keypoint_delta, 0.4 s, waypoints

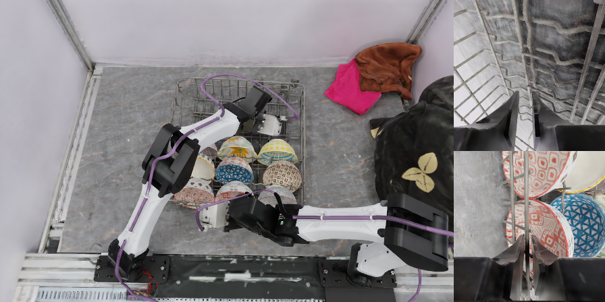R -4 887 309, -61 64 47, 8 -54 84, 11. L 30 931 640, 16 80 58, -19 60 -78, 15. Camera 978, -2 88 48, 100 2 0

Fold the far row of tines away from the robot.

R500500500501494509499506491 L499475485504495507503499499
